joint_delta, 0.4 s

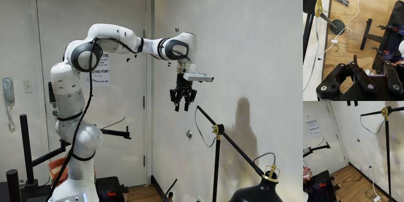R joints 31 -10 -23 -111 -7 94 -95, 477 34 445, -12 -7 -99, -96 -23 13, 49. Camera -24 -1216 850, 26 93 -26, 96 -27 0

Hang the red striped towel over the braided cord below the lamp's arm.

R529450539431493499503501
